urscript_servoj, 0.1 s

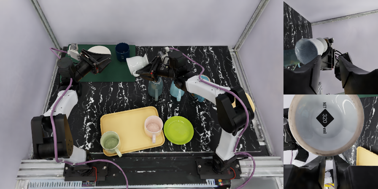R joints 29 108 74 16 -36 74, 390 57 221, 39 89 -24, -2 -26 -97, 13. L joints 5 85 52 33 45 -79, 415 197 296, 76 -65 0, -13 -15 98, 34. Camera -164 53 958, 51 -1 -86, -1 -100 0
servoj([0.5067, 1.8793, 1.2832, 0.2813, -0.6225, 1.2982]) # right
rq_move(216) # right
servoj([0.0813, 1.4824, 0.9049, 0.5736, 0.7852, -1.3735]) # left
rq_move(157) # left

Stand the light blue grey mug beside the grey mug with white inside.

servoj([0.6024, 1.8788, 1.4422, -0.1298, -0.3739, 1.0644]) # right
rq_move(255) # right
servoj([0.1827, 1.4778, 0.8468, 0.6140, 0.8175, -1.5503]) # left
rq_move(155) # left
